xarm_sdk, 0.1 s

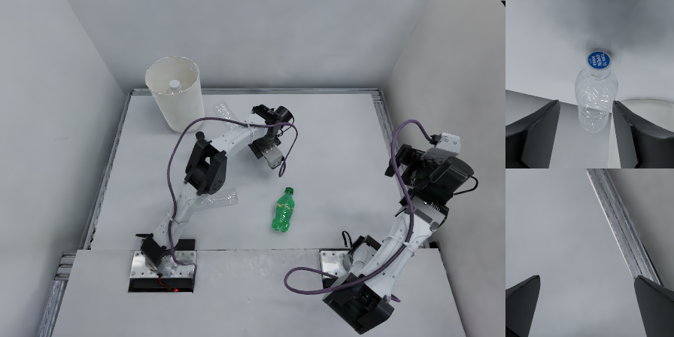R 232 -429 264, 88 -26 -39, -30 -95 -5, 88. L 455 16 79, 31 15 -94, -61 79 -7, 52. Camera -160 18 956, 48 0 -88, 0 -100 0
right.set_servo_cartesian([231.8, -429.3, 263.6, -172.4, -66.5, -24.6])
right.set_gripper_position(850)
left.set_servo_cartesian([455.4, 16.0, 78.9, -175.7, 19.8, -141.0])
left.set_gripper_position(502)

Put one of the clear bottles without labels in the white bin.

right.set_servo_cartesian([231.7, -429.4, 263.5, -172.5, -66.5, -24.5])
left.set_servo_cartesian([453.8, 27.2, 75.3, -179.8, 22.4, -142.9])
left.set_gripper_position(497)
